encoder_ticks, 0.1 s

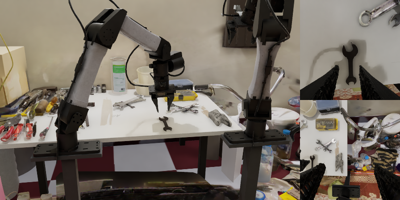R joints -15 78 98 -85 -7 -12, 272 -356 310, 44 2 -90, -2 -100 -3, 94. L joints -57 117 88 -54 -2 -53, 227 -33 56, 10 -8 -99, -9 -99 7, 41. Camera -845 166 456, 94 -13 -32, -14 -99 0
1883,2931,3162,1078,1967,1916,94,1396,3378,3045,1437,2023,1447,41

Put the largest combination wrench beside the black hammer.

1883,2931,3162,1078,1967,1916,94,1447,3372,3067,1410,2012,1555,41
